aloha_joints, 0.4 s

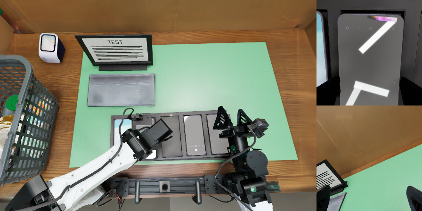R joints 10 1 0 -1 8 28, 246 -230 193, 100 4 0, 3 -88 -48, 95. L joints -52 78 44 -46 -14 -54, 183 78 68, 31 2 -95, 2 -100 -1, 75. Camera 66 32 791, 33 -1 -94, -3 -100 0
[-0.904, 1.368, 0.767, -0.797, -0.253, -0.941, 0.79, 0.179, 0.014, -0.003, -0.021, 0.143, 0.497, 1.00]

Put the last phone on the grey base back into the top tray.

[-0.926, 1.349, 0.773, -0.798, -0.300, -0.963, 0.67, 0.179, 0.014, -0.003, -0.021, 0.143, 0.497, 1.00]
